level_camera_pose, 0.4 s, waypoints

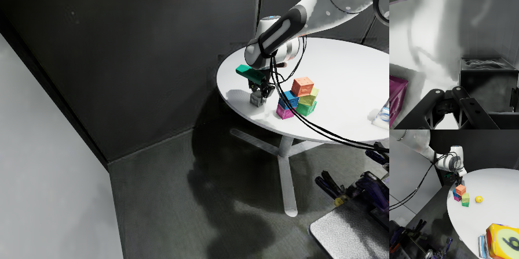R 238 586 768, -1 100 -1, -54 0 84, 48. Camera 614, -8 70 71, 99 11 0
R560646442499600499446500584048

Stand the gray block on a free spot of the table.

R559646443500600500447500585008
